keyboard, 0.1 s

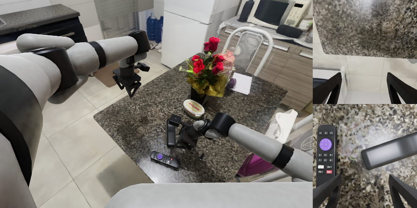R 106 606 360, -47 87 15, 37 4 93, 64. L -124 445 503, -12 99 0, 71 8 -70, 61. Base. Camera 685, 1 72 69, 100 -1 0

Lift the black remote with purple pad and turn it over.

R> a4 x1
